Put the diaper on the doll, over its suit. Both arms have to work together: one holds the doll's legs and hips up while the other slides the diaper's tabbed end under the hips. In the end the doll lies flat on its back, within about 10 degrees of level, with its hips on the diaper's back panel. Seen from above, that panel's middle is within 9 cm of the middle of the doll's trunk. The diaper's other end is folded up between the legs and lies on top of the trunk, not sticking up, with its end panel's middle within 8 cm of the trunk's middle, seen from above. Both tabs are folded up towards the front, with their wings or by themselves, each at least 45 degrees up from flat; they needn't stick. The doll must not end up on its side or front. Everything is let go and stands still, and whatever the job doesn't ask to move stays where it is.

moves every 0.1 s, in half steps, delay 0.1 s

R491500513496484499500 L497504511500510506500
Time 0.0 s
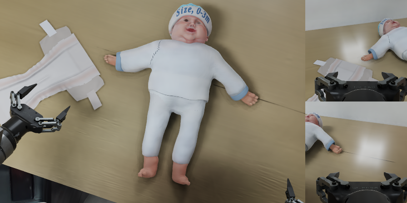C578 R597741256502560580600500498103e557691116 L438739308543558569584502446104e407706168

R480500526491470496500 L494510524500520515500
R482498534490464494500 L488512534499524519494e403484564
R479498532491464496500e629470529 L489514532498524517494e405478565
R481500532491464496500e631460537 L491516529498524517493
R478504528488464495500 L491516529498524517500
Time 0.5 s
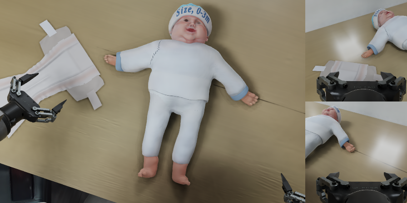C578 R590741263480567572596498529103e581687123 L436742314548565559570513430098e390703181

R481504530489464497500 L491512531498524517495
R479500530489464497500 L491514531498522517500
R480500528491464496500e609442571 L491514531498522517494e438462572
R477500524491464496500e604430577 L491514529498524517500e440456573
R478506518488464495500 L487514530499524519495
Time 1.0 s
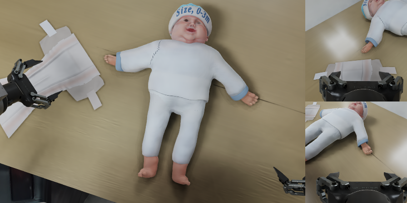C578 R583741270461573556581499559103e608674139 L435745322548573548550521416090e375696199

R474506519488464495500 L487516530499524519500
R461504518492464492500 L489514532498524517495
R450504513493466489500 L489514530498522517500
R439506505493466489500 L488514532498522517495
R435506498493464487500e544362631 L489514532498524517500
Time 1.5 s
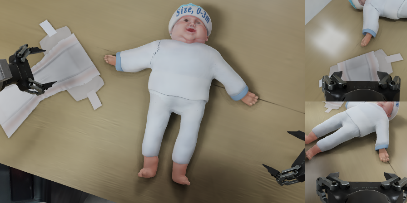C578 R572742274452580536559499581103e626653164 L433748329545581537527526408084e365685218

R434508492493462487500 L488514532499524519495
R430510491493462487500 L487514530499524519500
R432510493493464487500 L487514530498524517495
R428508494493462489500 L487514530498522517500
R430508493493462489500 L486512533499522519495
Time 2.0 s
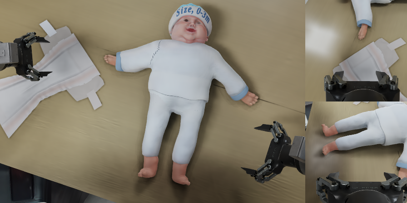C578 R555744272453587515529500596103e629628196 L430752337539588526502528404077e361672236

R433508494495464489500 L489510530498522517500e503418578
R460504498497480495500 L487506522501512510500
R466506494499480496500 L487506524501512510500
R456508489500470492500 L488510528500520516500
R456506489509464494500 L497506538500524515494
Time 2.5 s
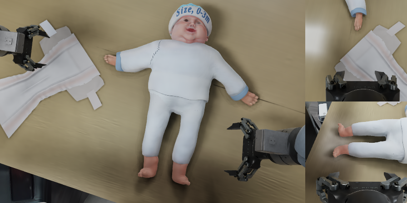C578 R542746271457591501504501600103e624621216 L427755342530594519482525405074e364667249

R470504489514466497500e491500523 L498502540500524515494
R477506489516468498500 L493506539500522516493
R475504490518466499500 L493506537500522516500
R474504488518466499500 L492508535500522515495
R476506486516468498500 L492510535500522515500e526506547
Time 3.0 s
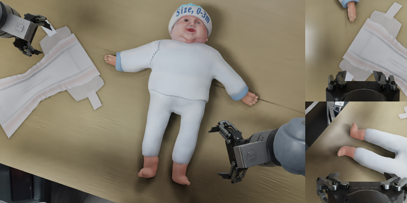C578 R536747269459591503473485595103e621620224 L425757351519597513458520412065e372681260

R475506484516466498500 L492510533498522517495e525498549
R477508483516466498500 L489510532499524519500
R477508483516468498500 L492510533498524517494
R477508483516468498500 L490512534498522517500
R477506483516466498500 L492510533498522517495e525486543
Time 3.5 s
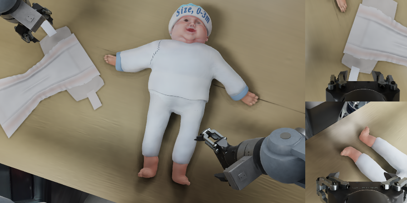C578 R531749266461592505446472579103e618619228 L423760359505599509437510423058e379683271

R477506483516466498500 L491510531498522517500e521478542
R477508483516468500500e497506511 L488508534500522516495
R477508481516468500500e497508511 L490510534498524517500
R477506481516468498500 L494508518499514511500
R477506483516466498500 L498502507e497474511
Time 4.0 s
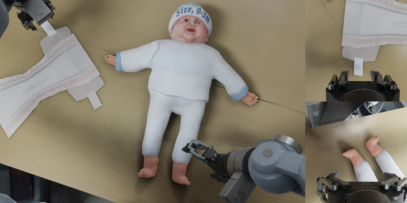C578 R526750263461592508425463554103e616619232 L421763365494599508423500436052e385682279

R486504487508480500500 L496498501e489464507
R489504488508484500500 L494496501
R487504491512480499500
R484504487510480499500
R492504492504488499500 Le496474507
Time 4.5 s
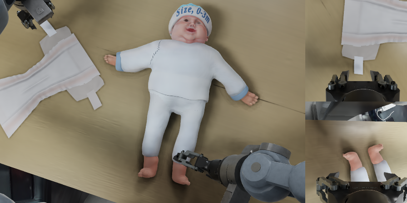C578 R522751261460591510416459534103e614619236 L420763366493599508423500436052e384678280

R492504494504490499500 Le494470508
R490504494508486500500 L497496503
R487504491508482500500
R489504488508484498500
R494502493504490499500 Le495478505
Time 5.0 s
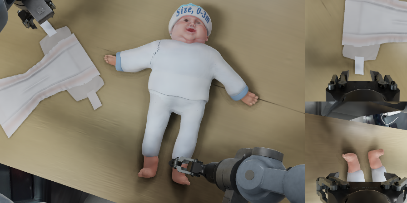C578 R521752260460591511412458522103e612619238 L421762366493599508423500436052e384676281

R497500495e505506497 Le497480503
Re507506496 L494498501
hold
hold
hold
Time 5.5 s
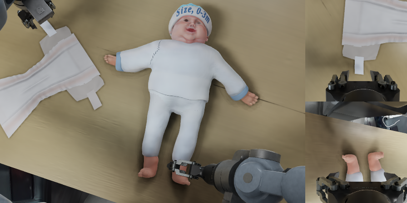C578 R520752259459591510411458519103e612619238 L420763366493599508423500436052e384674281

hold
hold
hold
hold
R491528504 L497520505
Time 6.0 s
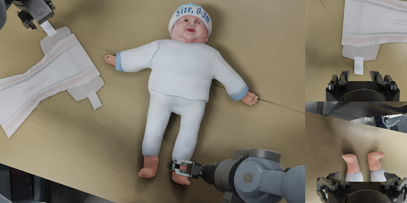C578 R520752259459591510411458519103e612621240 L420763366493599508423500436052e384674281

R482554509 L494540508
R475566508 L493548504
R474564511 L492546502
R464542511 L496534501
R455520511500500498500 L497528497e506496507
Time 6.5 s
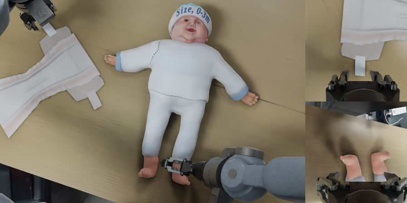C578 R514766261459591510411458520103e606631251 L419771368493599509424500436052e386675282

R449506511499500496500 L501514498498502500485e501490506
R447504511499500496500 L500502500500500500485
R461508508497500488500 L502502500500500500477
R475512506497500478500 L501502498500500500485
R484514504495498470500 L501502498500500500478
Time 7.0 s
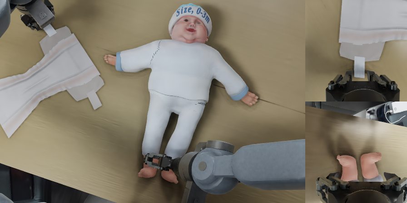C578 R505768263467594509408466521103e596636262 L419773368493599508424500436031e386675283

R488516503494498467500e433530546 L503502497500502500485
R493516506494500467500e441544538 L501502498500502500488
R492516502492502469500 L500502498498500500488e500486506
R500510502495500481480 L498502499498500500488e500484506
R509504502500500492480e510532498
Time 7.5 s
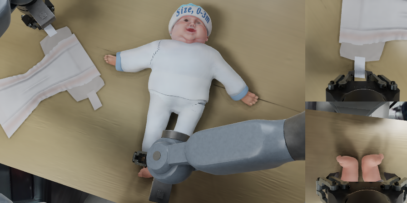C578 R504772264496600502402495522099e580642272 L419773367493599508423500436025e386674284

R518502497499500496466e534540487
R510502491498500499477
R509500494500500498485
R509500494499500496477e518526491
R513500495499500496480e526534489
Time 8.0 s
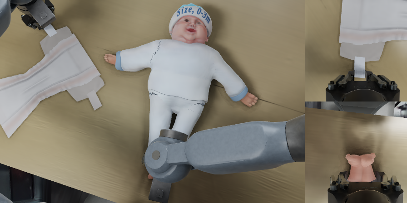C578 R508772264500600503402499521060e583646271 L419773368493599508423500436025e386673284

R508502492498500499486
R507500494498500499460
R505500495500500498460 Le499486504
R505502495500500498460 Le499486502
R505502495e505506497
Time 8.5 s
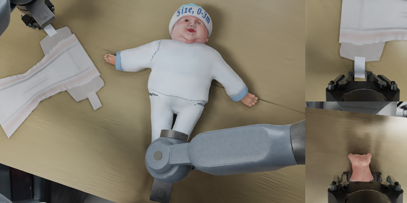C578 R508772263500600502402500522053e585650270 L419773368494599508423500436025e386672284

R505502495e505506497
R503500495
R503500495
R503500497
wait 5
R500486502 L500500500
R501470504498500500490 L500496500
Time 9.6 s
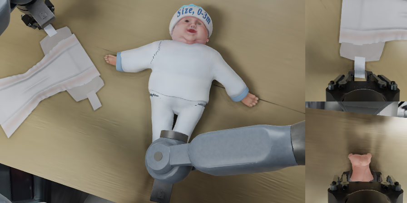C578 R509771262501600501402501521053e587650269 L419773368494599508423500436025e385671284

R499454511499500502490e527490485 L475496490500486500490
R496444517499500502490e530488482 L449496480500472500490
R495442520 L435496473500466500490
R495442520501500504490 L443496471502466500490
R495442530500504502490 L462496464502466500490
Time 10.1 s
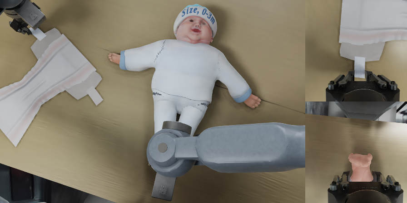C578 R510759263500600497402501521052e591646266 L407773362491599506440500420025e381670279

R494440541499506502490 L479496460500466500490
R491442552501508504490e510474491 L512496450500470498490
R492444556503510503490 L530496439501472498490
R494462541502506501490 L530496457501484498490
R493472537502504501490 L540496461500486498490
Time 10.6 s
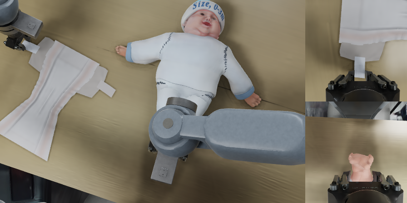C578 R509747270499600494404501527052e594640264 L407773350490599504463500407025e375667272

R494476533502506501490 L545496460500478498490
R494478533502506501490 L542496462500484498490
R495486522e494476500 L541496475502494500490
R496492516e492476502 L539496484
R497494511 L540496488
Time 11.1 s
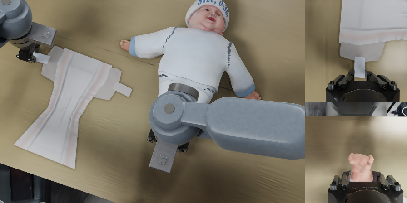C578 R509744273499600493405501530052e593637264 L416773342489599503474500403025e374667271

R494496510 L531496492
R494496510 L525498492
R494496510 L521498495
R496496509 L519496495
R496496507 L518496497e504490509
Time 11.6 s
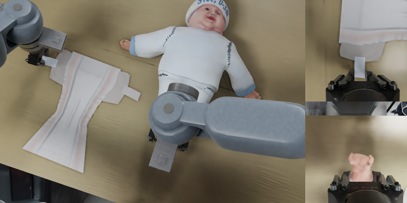C578 R509744274499600494405501530052e593636264 L421773340489599503474500403025e374668272

R497498505 L516496498e504488509
L516496498
L516496498
Re496490501 L513496501
Re496490501 L509496504
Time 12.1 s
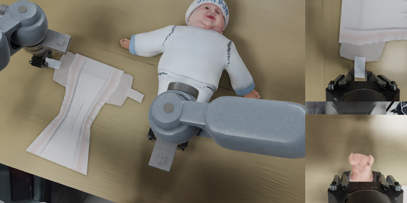C578 R508744275498600495405500530052e593636264 L423773339489599503474500403025e375667273

L507496504
L507496502
L505496503
L502498501
hold
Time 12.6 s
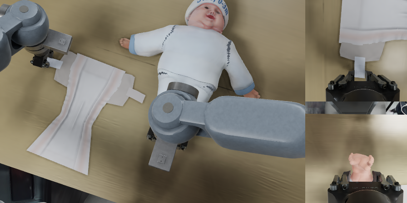C578 R509744275498600494405500530052e592635264 L424773339490599503474500404025e375665274

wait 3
Le503472512
Le508446523
L495496503e511434528
L497496503e518430530
L501496506e522428531
L503496505e527424532
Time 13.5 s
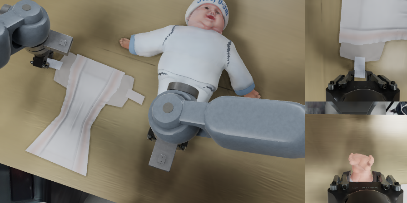C578 R509744275498600494405500530052e592635264 L423773338488599503473499404025e377656278

L501494506e534414535
L500494506e541406539
L495494503501494498490e549400539
L488494503501494498490e558394541
L490496502503490495490e563378544
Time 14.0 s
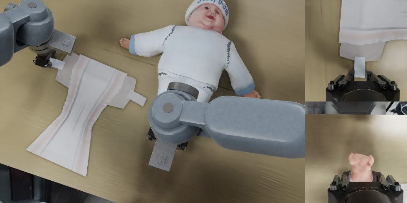C578 R509744275498600494405500530052e592635264 L425773339487599502470499405026e380651282

L486494503503488495490e562374542
L509500502504482483490e569344553
L497498503505484486490e568344549
L519502503504478476490e574318557
L504496507506482482490e572324554
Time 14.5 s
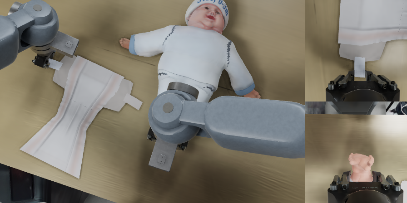C578 R509744275498600494405500530052e592635264 L422772338479598502465495406026e379657281

L516502504504478476490e573310560
L504496509506482482490e572320556
L510500506507478478490e572316556
L533502508507478469490e579296567
L520496513506480476490e578306563
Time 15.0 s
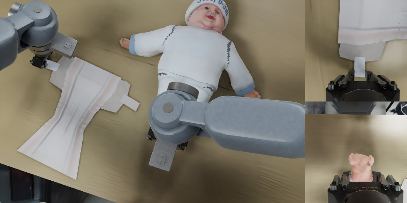C578 R509744275498600494405500530052e592635264 L420773337478598501467493406025e379659279

L534500514507480471490e582298570
L537496517508482473490e584296571
L553502515508480467490e586286579
L542496520510484473490e585296575
L555504515508482467490e588288579
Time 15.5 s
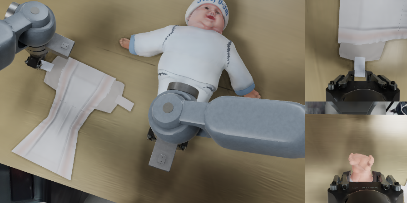C578 R509744275498600494405500530052e592635264 L414772336473596500468491406025e377661277

L580504521511484460490e593274590
L560496526511486468490e592282586
L588504529511486460490e599266597
L601506532511488456490e602262602
L624506541514490451490e607254611
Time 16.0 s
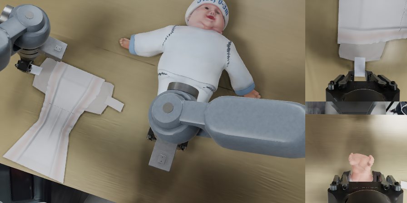C578 R509744275498600494405500530052e592635264 L410773334472596498471489405026e375665274

L610498544514490457490e606258609
L586496536511490464490e602272600
L616502541513490455490e609258613
L597498541513492464490e606270607
L629506544513492453490e613256618
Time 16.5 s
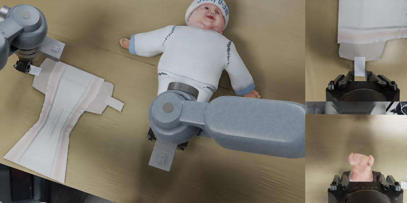C578 R509744275498600494405500530052e592635264 L409773333474596497473490404026e374664273

L613498546513494462490e612266614
L584496538512492468490e605280603
L602506534511490462490e608272607
L625506545513492455490e612262616
L607498547513494464490e611268612
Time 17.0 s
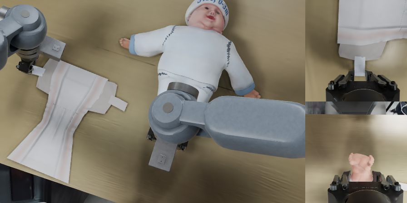C578 R509744275498600494405500530052e592635264 L413773334477597498471492405026e375663273

L582496539513492470490e604280601
L576500532511490468490e601286598
L586500536512492468490e604284601
L588496539512492468490e607282603
L627506546514494457490e614266617
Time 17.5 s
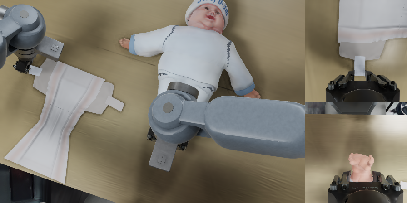C578 R509744275498600494405500530052e592635264 L410773333475597497473490404026e374663273

L609498547514494466490e611276612
L646506554515496455490e619262627
L625498553515498461490e617272621
L619506544512494460490e614272615
L639506553515496455490e618264625
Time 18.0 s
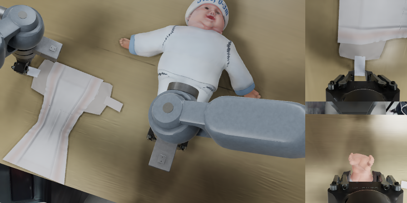C578 R509744275498600494405500530052e592635264 L408773332473596497474489404026e374664272

L500500500500500500490
L500500500500500500490
L528498512502502493490
L530496513502502493490
L526496512502500493490
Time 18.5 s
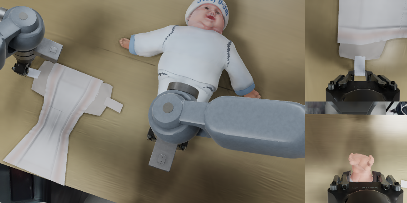C578 R509744275498600494405500530052e592635264 L406773332471596496473488404026e374664272

L526496512502500491490
L524496513502500491490
L524496513502500493490
L514498507
L507498504
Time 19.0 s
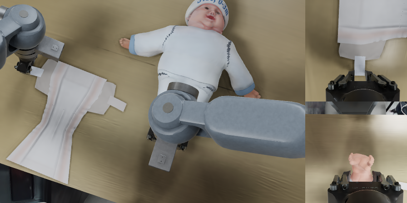C578 R509744275498600494405500530052e592635264 L409772333473596497473490404025e374663273

L503500503
hold
hold
hold
hold
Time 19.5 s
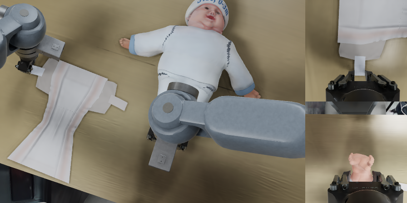C578 R509744275498600494405500530052e592635264 L410772333474596497473490404025e374662274

L500498500500500500519
L500498500500500500519
L500468498500500500520
L497438497500500500509
L499422504502502500508
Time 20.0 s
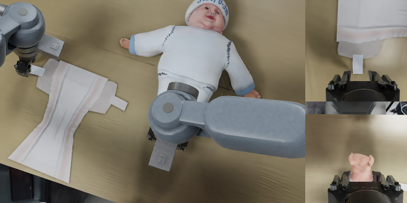C578 R509744275498600494405500530052e592635264 L409767332474596496474489404047e374661273

L501422506502502500505
L503452503e492474494
L503482503e498482499
hold
hold
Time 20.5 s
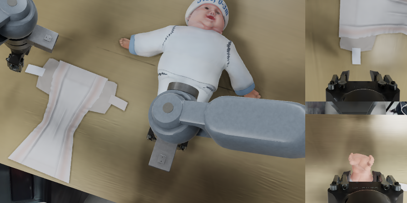C578 R509744275498600494405500530052e592635264 L409757333474596497473490404051e372656271

hold
hold
hold
L500502500e500498498
L508504500500502498500e500494502
L521508501499504494500e504488507
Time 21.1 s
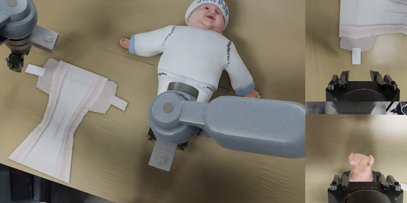C578 R509744275498600494405500530052e592635264 L410757333474597497473490404051e372655272

L531510500500508492500e507484513
L533512500500510494500e510478514
L534512497499510494500e513472517
L534512497498508492500e513466519
L526508497500506492500e512460515
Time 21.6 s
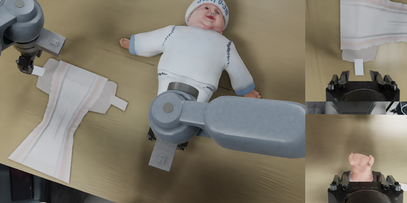C578 R509744275498600494405500530052e592635264 L418761332481598498466491407051e374649275

L518506497500506494500e512454514
L512502499500504494500e513450511
L502500500502500493500e512448507
L490496502503496495500e511446501
L482492501503494497500e510448498
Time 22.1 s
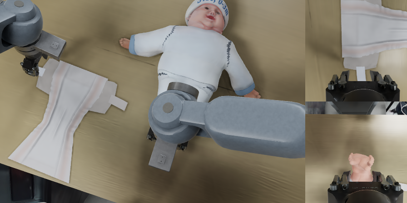C578 R509744275498600494405500530052e592635264 L420762331488599499465494407051e377638277

L476490504505492497500e507450494
L472490503505492497500e506454490
L470488505504492499500e506458490
L472488505504492499500e504466493
L479490505504492499500e502474491
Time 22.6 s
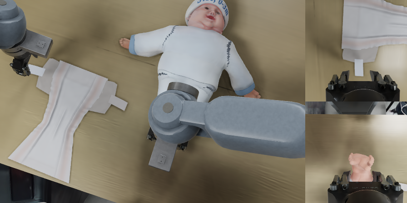C578 R509744275498600494405500530052e592635264 L414759332490599502472499404051e379628275

L486494502e500484494
L496496501e501492498
hold
hold
hold
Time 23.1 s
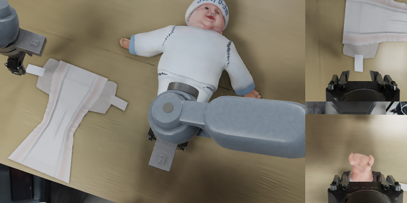C578 R509744275498600494405500530052e592635264 L412759332490599503474500404051e379626275

hold
L497524503
L495542503
L493540498
L496532501
L497528503
L496526501
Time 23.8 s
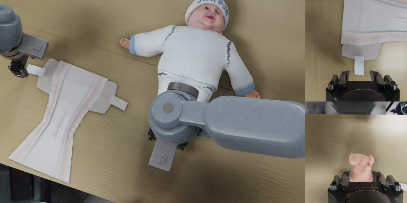C578 R509744275498600494405500530052e592635264 L411767333490599503473500404051e381628278

L497520503
L499516502
L499510502
L500510502
L501510504
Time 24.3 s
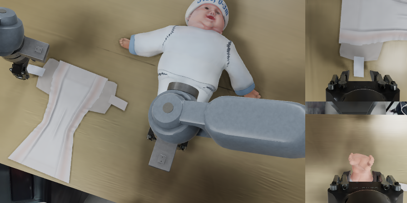C578 R509744275498600494405500530052e592635264 L411771333490599503474500404051e382630280

L500512502
L500512502
L500508502
L500504502500502500486
L500502500500502500486
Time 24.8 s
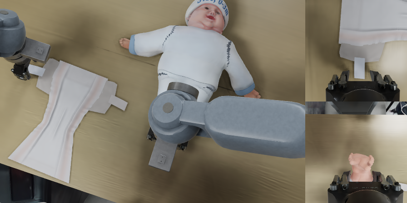C578 R509744275498600494405500530052e592635264 L411773333490599503473500404048e383631282

L500502500500500500478
L498500499500500500484
L498498499500500500478
L498498500502500500485
L498498499500500500488
